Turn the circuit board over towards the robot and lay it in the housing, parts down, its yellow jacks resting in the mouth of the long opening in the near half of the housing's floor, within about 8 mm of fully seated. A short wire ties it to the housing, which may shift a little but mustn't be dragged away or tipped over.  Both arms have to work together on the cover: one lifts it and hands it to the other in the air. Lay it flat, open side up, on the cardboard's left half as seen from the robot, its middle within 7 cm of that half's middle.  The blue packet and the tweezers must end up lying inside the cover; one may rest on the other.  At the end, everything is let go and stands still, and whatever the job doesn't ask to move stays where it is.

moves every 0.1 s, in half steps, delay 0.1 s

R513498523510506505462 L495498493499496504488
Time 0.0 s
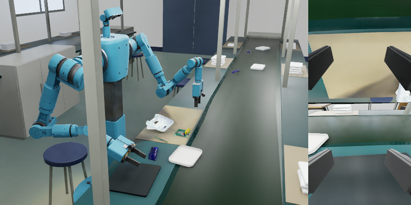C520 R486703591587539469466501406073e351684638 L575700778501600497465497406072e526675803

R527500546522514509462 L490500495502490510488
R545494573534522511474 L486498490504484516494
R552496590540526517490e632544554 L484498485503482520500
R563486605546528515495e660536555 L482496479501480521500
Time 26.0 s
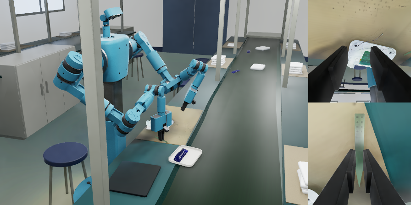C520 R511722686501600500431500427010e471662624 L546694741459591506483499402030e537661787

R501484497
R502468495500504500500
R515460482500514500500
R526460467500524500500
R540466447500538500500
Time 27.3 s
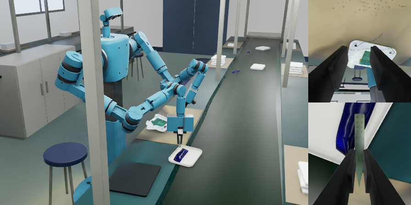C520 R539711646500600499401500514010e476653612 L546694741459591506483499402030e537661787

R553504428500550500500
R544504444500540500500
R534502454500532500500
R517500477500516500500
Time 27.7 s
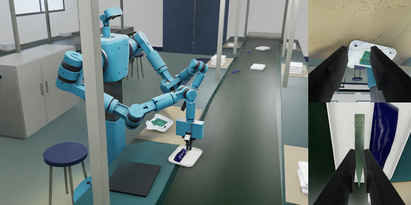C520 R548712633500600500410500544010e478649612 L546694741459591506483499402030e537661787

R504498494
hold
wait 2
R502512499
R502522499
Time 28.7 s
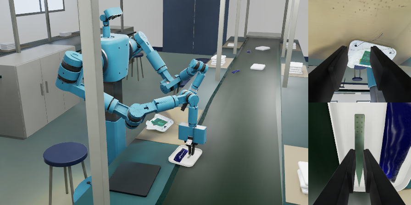C520 R550718632500600500411500546010e478650613 L546694741459591506483499402030e537661787

R499518498
R498508501
R500504500
R500504500
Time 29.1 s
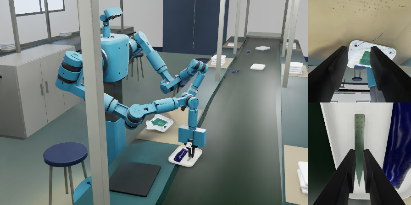C520 R550721632500600500411500546010e477651614 L546694741459591506483499402030e537661787

R500504500500500500516
R500502500500500500516
R500500500500500500507
hold
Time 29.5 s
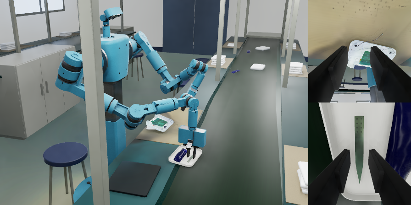C520 R550721632500600500411500546025e477651614 L546694741459591506483499402030e537661787

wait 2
R500482500
R497464499500496500500
R496458495500484500500
R494458489500476500500
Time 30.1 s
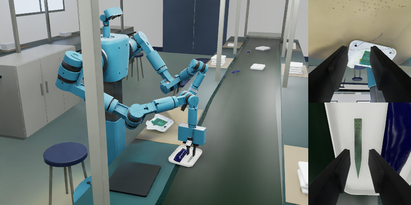C520 R549716632500600499408500540025e477650612 L546694741459591506483499402030e537661787

R491470482499462498500
R487480477499450498500
R484490474500446500500
R483494472500444500500
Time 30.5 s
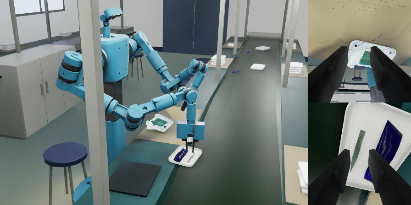C520 R547711628501600500400501506025e476649606 L546694741459591506483499402030e537661787

R481496471500442500500e484514478
R482496473500442500500e484516485
R481500477501442502500
R482500474500444500500
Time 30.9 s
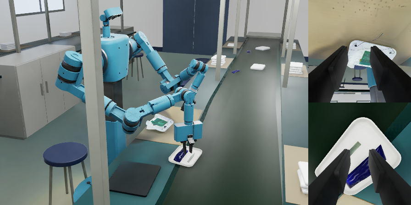C520 R543710623500600500408500460025e473651600 L546694741459591506483499402030e537661787

R483500472500444500500
R483502472500442500500
R484502474500446500500e484514485
R484502474500448500500e483518489
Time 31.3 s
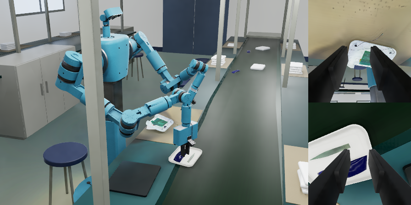C520 R539710617500600499434500425025e470651594 L546694741459591506483499402030e537661787

R486504484500458500500
R490502484500470500500
R495500491500484500500
R499500496
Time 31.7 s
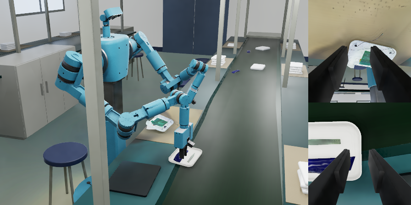C520 R537710614500600499454500411025e468653592 L546694741459591506483499402030e537661787

R500500500
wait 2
R500510500
R497520499
R497528499
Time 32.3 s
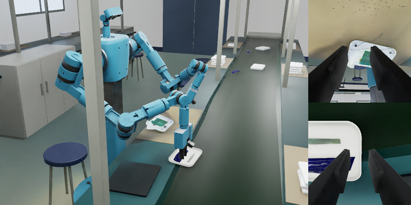C520 R537712615501600500455500411025e467654591 L546694741459591506483499402030e537661787

R499534498
R499534498
R497532499e492522518
R497524499e494522519
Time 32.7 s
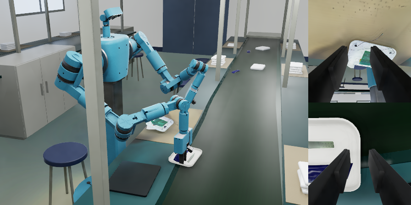C520 R537719613501600499455500411025e466656592 L546694741459591506483499402030e537661787

R498518505
R499510503500500500475
R500504500500500500475
R500502500500500500488
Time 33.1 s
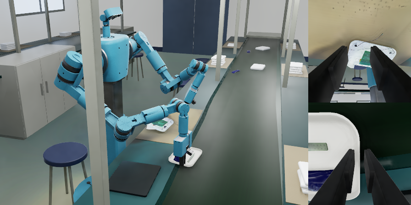C520 R537721614501600499455500411003e465659594 L546694741459591506483499402030e537661787

hold
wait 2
R500486500
R501470502
R499462520 L501498480497504492500
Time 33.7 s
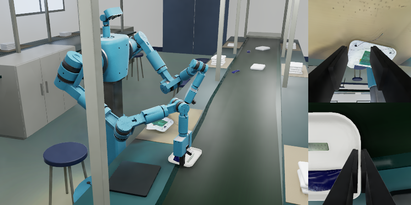C520 R536719614500600499454499411003e465658595 L546694741459591506483499402030e537660787

R496460537500498500498 L502496459497506486500e512484491
R494466566500494500498 L500494441495508481500e512478481
R492470590502492499498 L502492429493510475500
R489476610502490499498e515516571 L502496418492512473500
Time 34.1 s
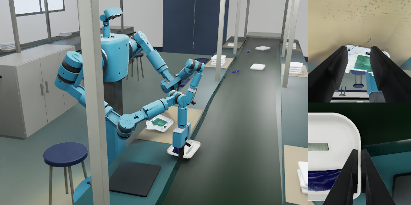C520 R535712627500600499457500410003e468658601 L546694730472596505477498403030e538658782

R487480617500490500498e517516583 L501500415494512472500
R485482622502490499498 L500502417494512472500
R487484611500490500498 L500508423493512475500
R490488589500492500498 L501508438495510481500e495488474
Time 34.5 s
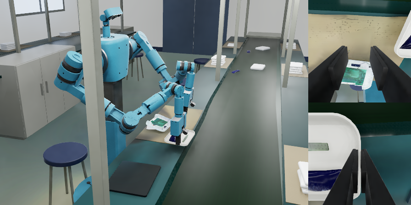C520 R532707652500600500464500407003e472659614 L547694711493600501468498405030e536655774

R492488573 L499506451496508482500e496490478
R496494537 L502502476497504491500
R500498511 L498502494
hold
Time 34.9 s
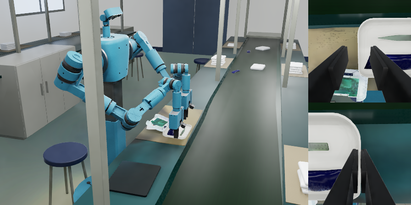C520 R531706661501600500466500406003e473658622 L547695705501600499465499406030e535654770

hold
L502510499501500502500
L502522499502498506500
L501534502503498508500
L499538503502500506500
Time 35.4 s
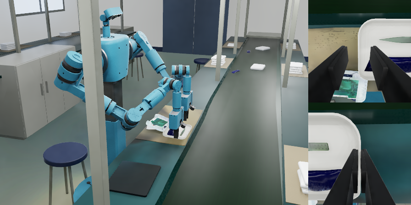C520 R531706661501600500466500406003e473658622 L547699705498600499466499406030e535654771

L499536504503500503500
L499536503501498504500
L498528501
L499520503
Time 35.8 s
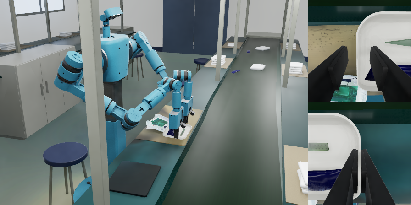C520 R531706661501600500466500406003e473658622 L547706705495600500466498406030e534656771

L501510502502502499470
L500504500502502499470
L500502500500500500482e492506496
Le493508498
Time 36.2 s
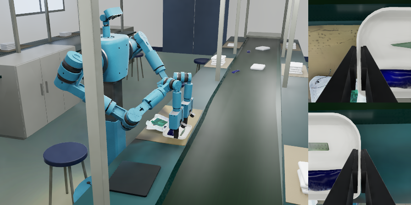C520 R531706661501600500465500406003e473658622 L547707705495600500465499406004e533657772

hold
hold
hold
R500500500500498500524
R500498500500498500524
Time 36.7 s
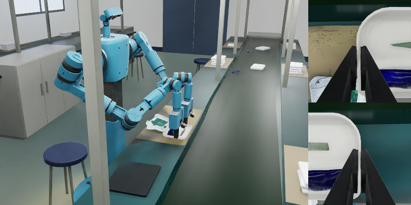C520 R531706661501600500466500406012e474658621 L547707705495600500465499406004e533658771

R499486498500500500514
R499474496
R493466486e509484478
R489464474e506486468
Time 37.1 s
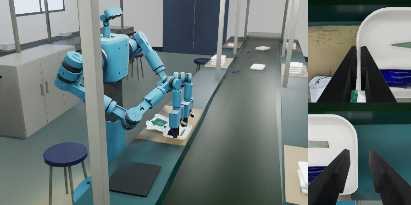C520 R530702660500600500466500406026e474657619 L547707705495600500465499406004e533658772

R481466454 L513500519499512498497
R473468444 L526500537499522496497
R473476442 L539500556499532496497
R473482442 L549502570496542495497
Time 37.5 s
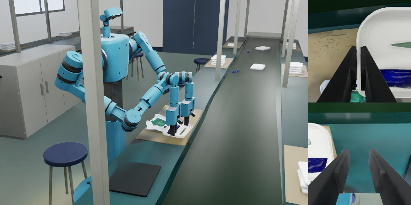C520 R525695648501600499466500406026e473657611 L551708712497600501450499413004e536659779

R477486449 L554502578496546495497e518514574
R481488458 L551502584499548496497e511514572
R491494480 L544504580499548498497
R498498494 L540504581499550498497
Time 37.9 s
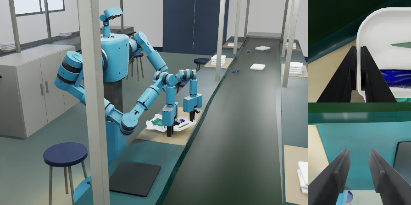C520 R521692640501600499465500406026e470658605 L562708729499600499422499438004e540660795

L534504581499548498497
Re500506511 L527504580500548500497e505504573
Re498508511 L518502579500550500497e497508569
L510504579500550500497
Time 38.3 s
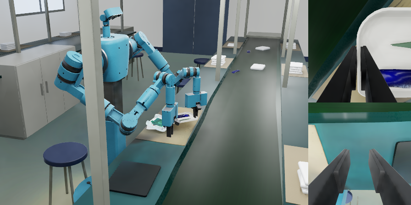C520 R521692640501600499465500406026e470658605 L568709745500600499404500473004e544658812

L501504580502548499497
L499504585502548499497
L491508582500548500497
L488512579500544500497e479504578
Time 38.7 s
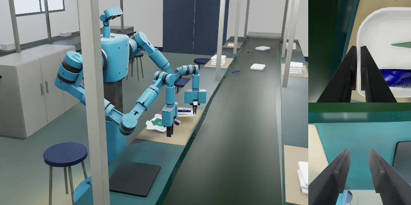C520 R521692640501600500466500406026e470659605 L568710762500600499401500512004e543657829

L488522562502532499497e475514556
L488534545500522500497
L494538524500514500497
L498538511
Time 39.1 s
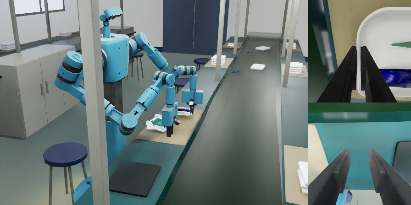C520 R521692640501600500466500406026e470659606 L566716772500600499405501531004e539659840

L498524505
L499512503
L500508500e492514495
L498506501e491514493
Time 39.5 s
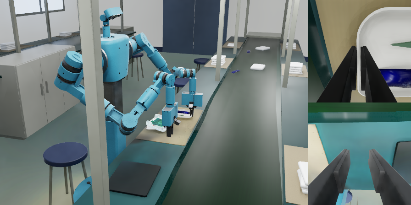C520 R521692640501600500466500406026e470659606 L566719772500600499405501531004e538660841

L497502499500500500521
L500502500500502500521
L500502500500502500512
L500500500
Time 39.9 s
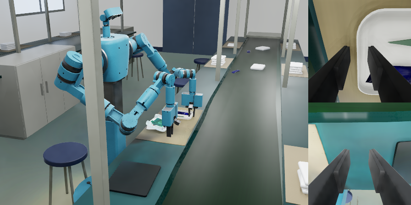C520 R521692640501600500466500406026e470659606 L565720773500600499405500532024e537661840

hold
hold
L502484499
L502470499
L509454497
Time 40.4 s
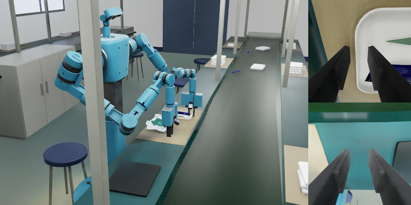C520 R521692640501600500466500406026e470659606 L565717773500600500405500532024e538660840

L513442495
L518436491
L524436489
L523446492
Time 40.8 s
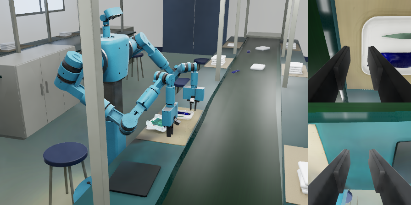C520 R521692640501600500466500406026e470659606 L568704771500600500405500532024e542655838

L519456493
L511476496
L503494497
hold
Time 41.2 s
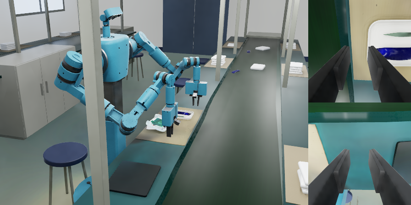C520 R521692640501600500466500406026e470659606 L571698770501600499405501532024e546651836

hold
hold
hold
hold
